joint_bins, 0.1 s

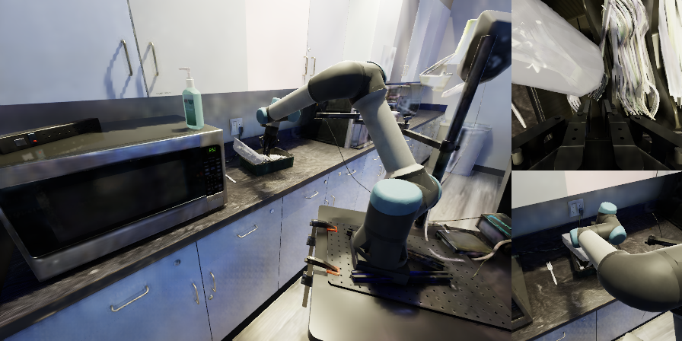R joints -40 -127 -76 -62 -258 16, 533 515 120, -12 20 -97, 56 -79 -23, 14. Camera -595 225 519, 87 27 -41, 30 -95 0

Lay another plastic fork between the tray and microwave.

127 120 137 122 130 110 43
